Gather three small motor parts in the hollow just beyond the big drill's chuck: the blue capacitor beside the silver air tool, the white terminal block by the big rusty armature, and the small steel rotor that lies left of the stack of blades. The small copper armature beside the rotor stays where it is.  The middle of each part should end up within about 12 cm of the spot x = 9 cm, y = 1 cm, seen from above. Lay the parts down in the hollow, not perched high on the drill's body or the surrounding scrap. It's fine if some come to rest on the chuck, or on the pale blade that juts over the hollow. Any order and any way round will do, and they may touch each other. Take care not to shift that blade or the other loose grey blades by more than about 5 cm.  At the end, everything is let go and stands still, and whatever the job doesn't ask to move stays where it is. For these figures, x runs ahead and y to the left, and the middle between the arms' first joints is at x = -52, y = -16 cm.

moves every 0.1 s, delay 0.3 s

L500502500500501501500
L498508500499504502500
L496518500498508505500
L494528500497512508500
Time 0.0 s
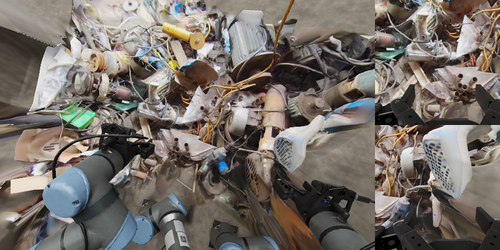C577 R585643243511587548597500477088 L454644276513588546597498477088

L493536499496516511500
L492543498495520512500
L492549496494523513500
L492554494494525514500
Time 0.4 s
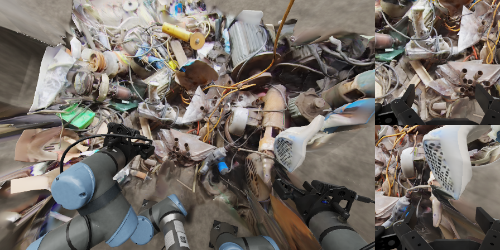C577 R585643243511587548597500477088 L453651276511590543594504466088

L492557492493528515500
L492560489492530515500
L493561486491532514500
L494561483491533514500
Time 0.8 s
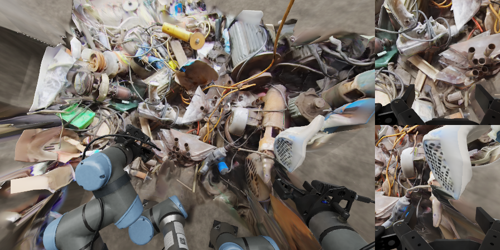C577 R585643243511587548597500477088 L450670275507594533578515440088

L495559481490533513500
L496557479489533512500
L496553477489532511500
L496549476490531509500
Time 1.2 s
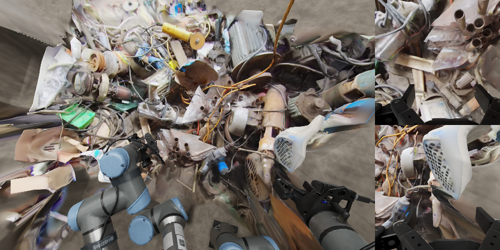C577 R585643243511587548597500477088 L448692269500598520544518412088

L497544476490529508500
L497539478491526507500
L498532480492522506500
L498526483493518504500
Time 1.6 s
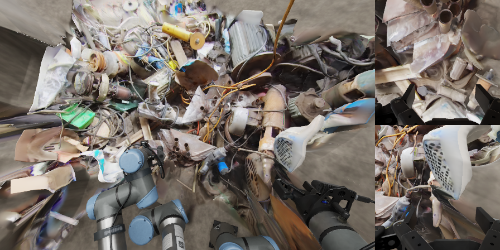C577 R585643243511587548597500477088 L446711261493599507503508400088

L499519487494513503500
L499512492497508502500
L500505496499504501500
L500501499
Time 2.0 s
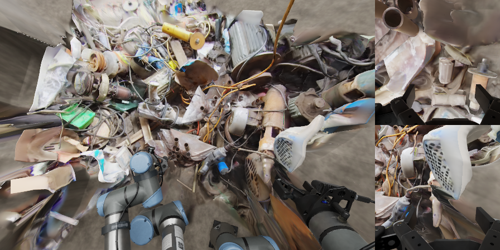C577 R585643243511587548597500477088 L446723254487599500476497403088

hold
hold
hold
L499506500500500500460
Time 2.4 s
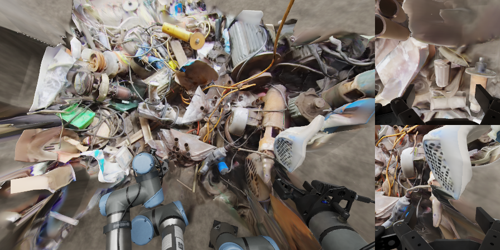C577 R585643243511587548597500477088 L446725252486599499471495404088

L499512500500500500460
L498517499500500500460
L499516499500500500475
L499513499499500500489
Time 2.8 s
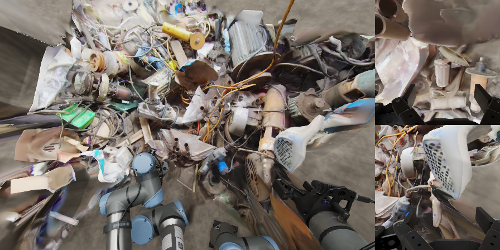C577 R585643243511587548597500477088 L446726252486599499471495404078

L499514499
L499515499
L499517499
L499516499
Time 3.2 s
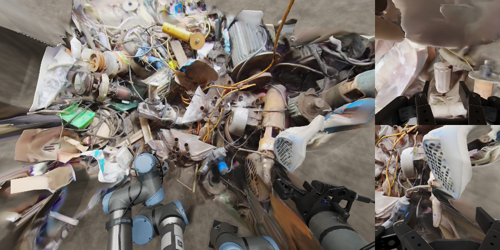C577 R585643243511587548597500477088 L445731252486599499471494405045

L499514499
L499511499
L499508499
L499508499
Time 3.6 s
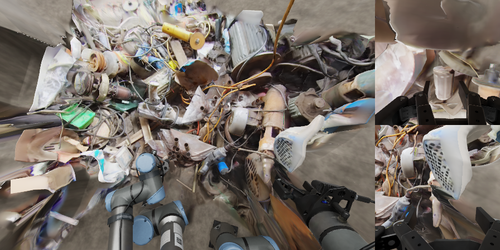C577 R585643243511587548597500477088 L445737252486599498471494405045

L499508500
L499508500
L499507500
L500505499
